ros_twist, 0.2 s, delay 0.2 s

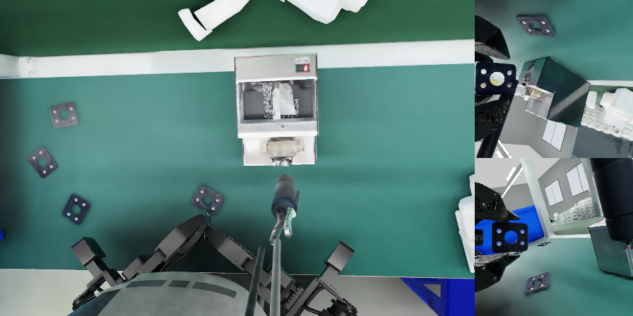R 81 -12 105, 58 79 -21, -34 0 -94, 44. L 101 3 98, 67 -70 -25, 34 0 94, 56. Camera 316 -147 853, -14 12 -98, -2 -99 -11

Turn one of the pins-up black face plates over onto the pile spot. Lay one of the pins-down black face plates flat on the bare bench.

right_twist: {linear: {x: 0.000, y: 0.000, z: 0.000}, angular: {x: 0.00, y: 0.00, z: 0.00}}
right_gripper: {position: 0.033}
left_twist: {linear: {x: -0.002, y: -0.001, z: 0.001}, angular: {x: -0.02, y: 0.01, z: 0.00}}
left_gripper: {position: 0.054}
